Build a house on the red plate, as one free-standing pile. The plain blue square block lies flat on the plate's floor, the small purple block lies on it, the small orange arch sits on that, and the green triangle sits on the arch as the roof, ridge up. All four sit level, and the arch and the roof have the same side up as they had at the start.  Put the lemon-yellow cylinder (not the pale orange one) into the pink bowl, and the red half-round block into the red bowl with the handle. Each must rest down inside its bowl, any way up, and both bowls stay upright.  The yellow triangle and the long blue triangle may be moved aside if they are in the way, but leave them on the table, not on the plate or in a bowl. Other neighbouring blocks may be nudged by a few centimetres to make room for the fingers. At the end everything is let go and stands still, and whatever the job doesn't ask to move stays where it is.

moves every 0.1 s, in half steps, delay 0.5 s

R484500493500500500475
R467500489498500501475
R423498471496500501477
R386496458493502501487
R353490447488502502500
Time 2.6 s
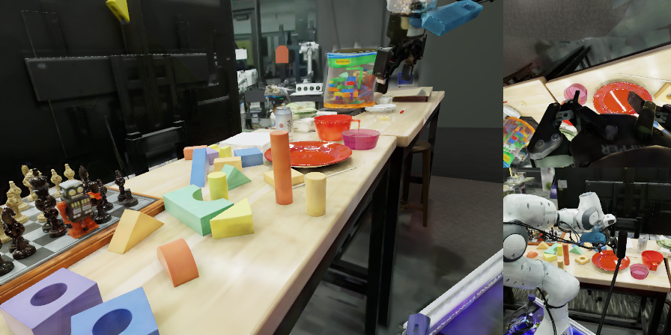C519 R579514428504594535418523448088e633439300

R337488441484504500500
R332488441482504500500
R329490440479504500500
R327494442476504499500
R327496442475506498500
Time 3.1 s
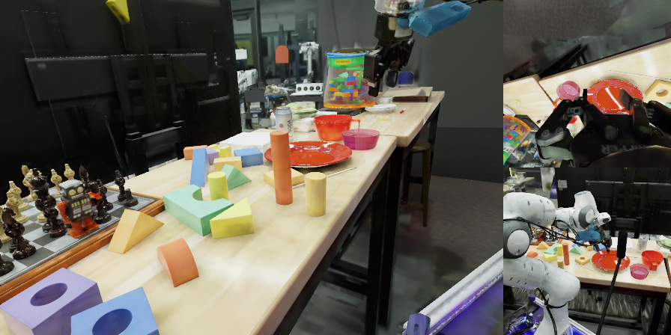C519 R568514424503594534418522447063e633437303

R325500442475506498500
R322504441473506499500
R322512441473506499500
R323518440473504499500
R325532442473504499500
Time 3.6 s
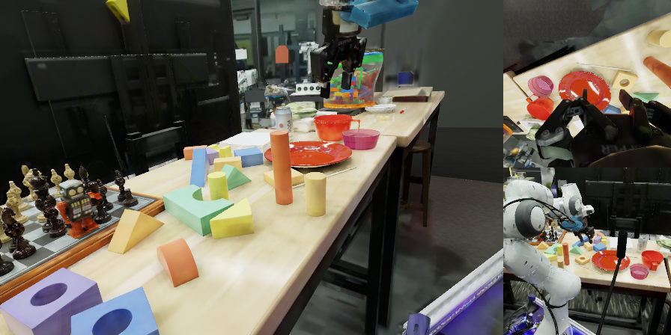C519 R541512413501596528418517446063e627431313

R326542440475504498500
R338568445475506498500
R349588452479506497500
R381608467482504497500
R404620479486504499500
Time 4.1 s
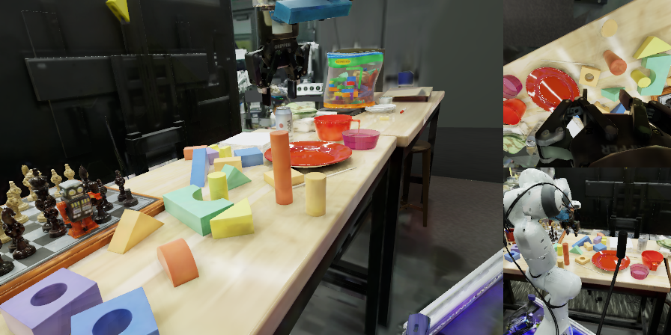C519 R509513401500598518417510445063e611425330

R435606492490504501500
R459588501494502500500
R476554502
R484528503
R488508505
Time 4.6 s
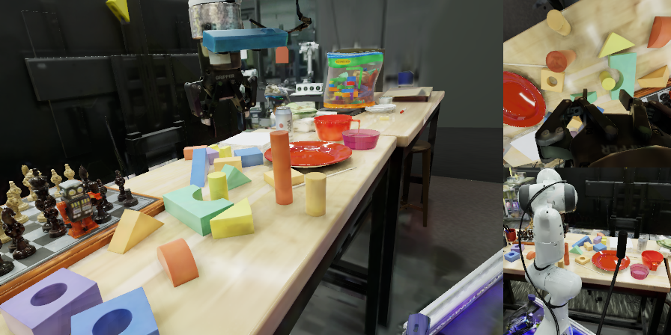C519 R480527389500600504416502446063e591428352

R491500505
R494498505
R494498505
R495498504
R495500504
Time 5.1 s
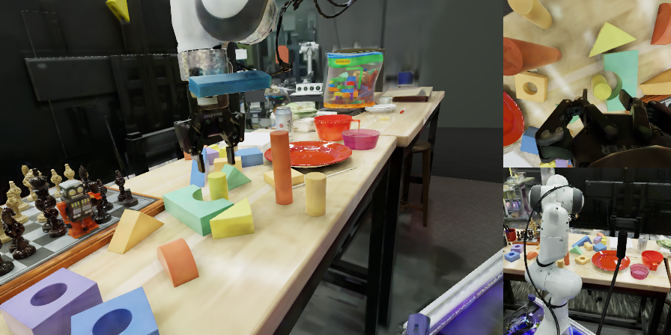C519 R474542388501600499416500446063e582432361

R495500504
R497500503
hold
hold
hold
R500516503
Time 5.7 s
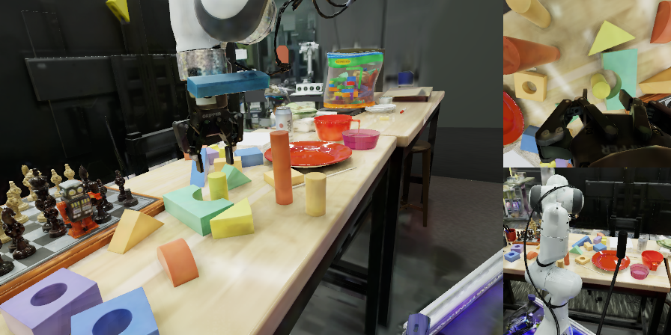C519 R474542388500600500416500446063e582432361

R500530506
R501530504
R501534502
R503532500
R504530499
R506526498
R506522498
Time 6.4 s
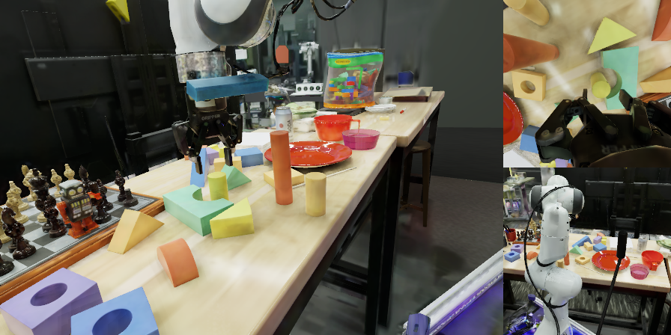C519 R473544389500600500416500447063e581433362

R509520498
R509520498
R512520498
R512516498
R512510498
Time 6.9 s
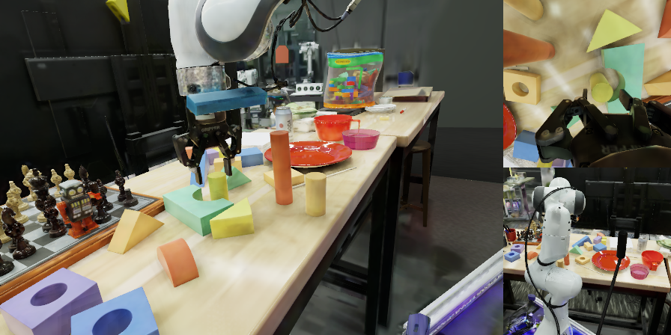C519 R472549389500600500416500447063e579435365

R512506498
R512502498
R512502498500500500460
R510498499500500500460
R508496501500500500460
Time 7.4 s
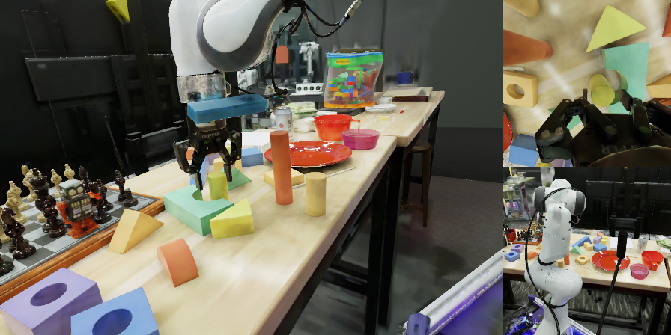C519 R472552389500600500416500447063e578436366

R507494499501500502460
R506492500501500502460
R504494499500500500466
R504494499500500500466
R502498499500502500466
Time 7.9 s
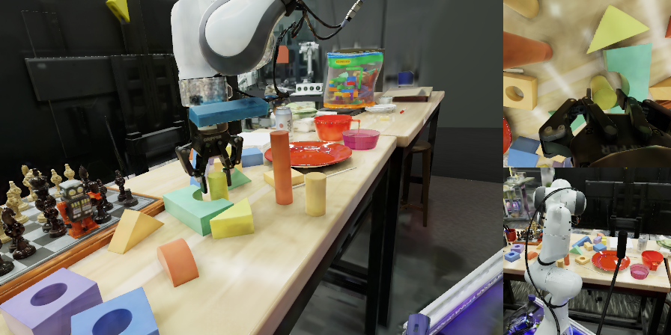C519 R473553389500600500416500447051e578436366

hold
hold
hold
hold
R499484498
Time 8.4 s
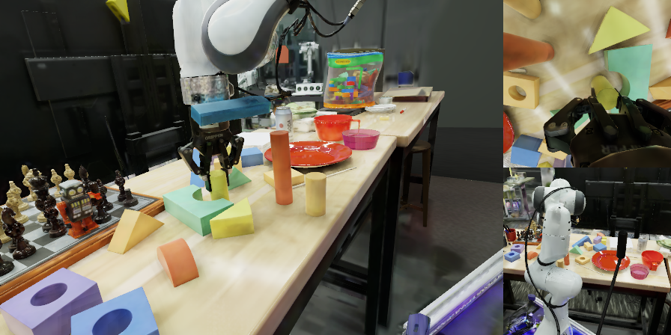C519 R473552389500600501416500446035e579435365

R499468498
R501436502
R507408505
R540398532
R570396558499496496490
R606416588498494494490
R632438606498494494490
R647460611496494495490
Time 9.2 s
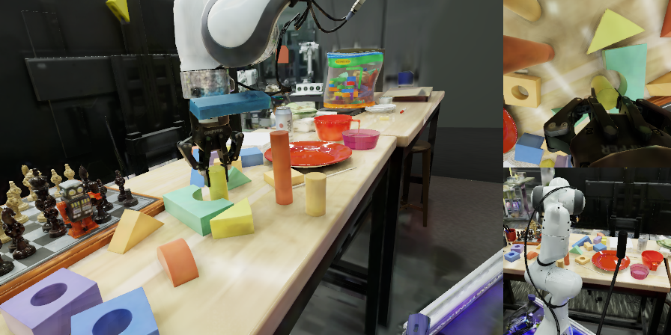C519 R473548389498600501414499448035e581433363

R651474610497494497490
R652482605497494497490
R649486602499494496490
R645490600499494496490
R642494600497494497490
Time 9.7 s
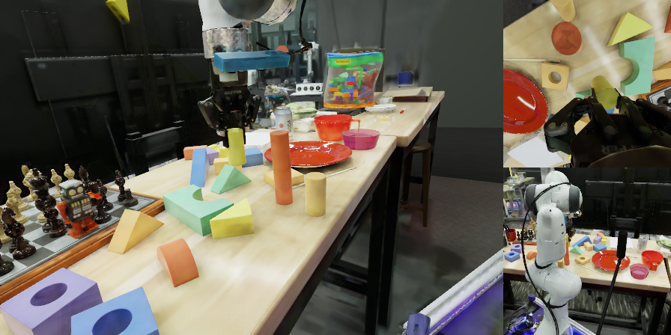C519 R486532404498600501414499449035e590428356

R638498601497494497490
R636500602496492498490
R633504605496492498490
R632506606496492498490
R631508609497492497490
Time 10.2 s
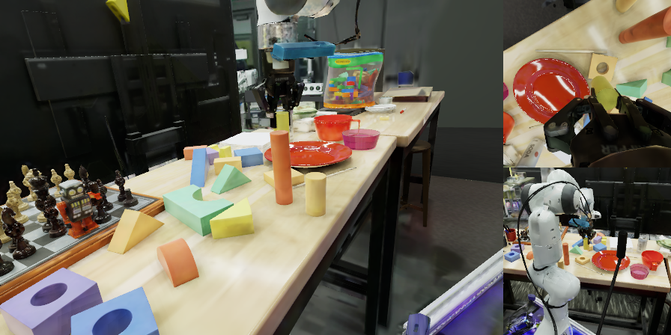C519 R511530425499600501414500449035e599426351

R628512611497492497490
R625518617497492497490
R623522627497492497490
R618528633499492496490
R615532636499492496490
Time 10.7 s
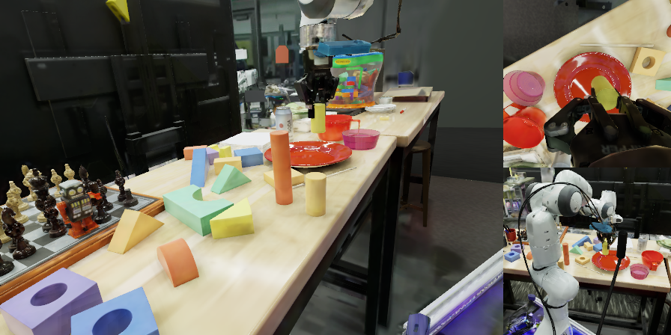C519 R541529448499600501414500450035e604425353

R598534624499492496490
R583536610499492496490
R553536584499492496490
R528536560499492496490
R506528542499490496490
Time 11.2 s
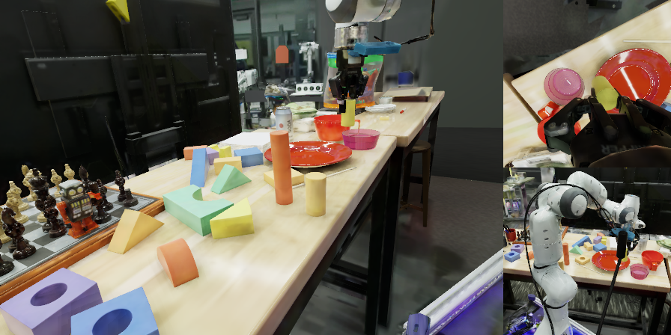C519 R564531465498600500413498450035e606426358

R499520530499490496490
R498512525499492496490
R498510523500492494490
R498510523500492494490
R497510518499494496490
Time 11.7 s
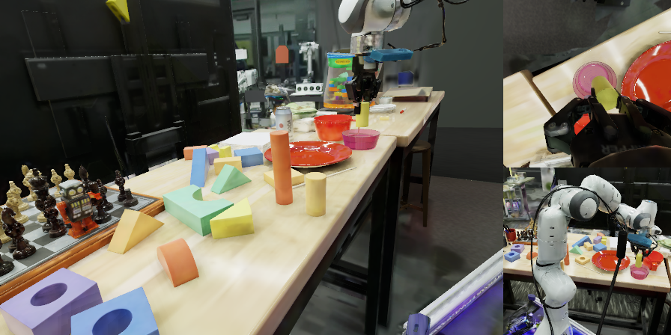C519 R581535480498600500413498450035e606429369

R498510513
R499506508
hold
R503496497
R503494495
